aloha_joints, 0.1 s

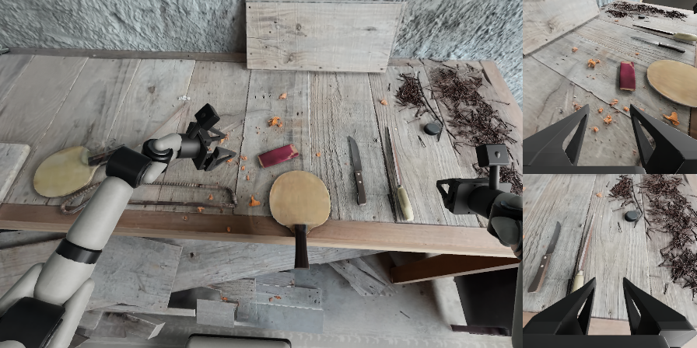R joints -30 56 2 -74 35 49 -33, 614 -536 81, 71 5 -71, 6 -100 0, 42. L joints -41 8 -20 -72 5 36 -48, 710 -8 76, 43 -71 -56, -86 -52 0, 63. Torso joints 629. Base. Camera 328 -129 624, 48 4 -88, 5 -100 -2
[-0.718, 0.133, -0.347, -1.261, 0.093, 0.632, -0.842, 0.70, -0.526, 0.985, 0.027, -1.299, 0.615, 0.861, -0.579, 0.47, 0.629, 0.000, 0.000, 0.000]

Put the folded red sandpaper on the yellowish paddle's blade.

[-0.718, 0.133, -0.347, -1.260, 0.093, 0.632, -0.843, 0.71, -0.526, 0.985, 0.027, -1.299, 0.615, 0.861, -0.579, 0.47, 0.629, 0.001, -0.009, 0.000]
